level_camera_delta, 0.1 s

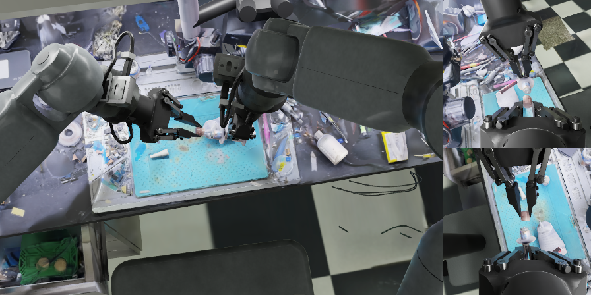R 15 1073 300, -21 97 -10, 11 13 99, 10. L -45 1063 306, 64 77 -4, -16 9 -98, 17. Camera 1209, 0 97 25, 100 0 0

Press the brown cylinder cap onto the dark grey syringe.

R500500500500500500490 L500499500500500500483
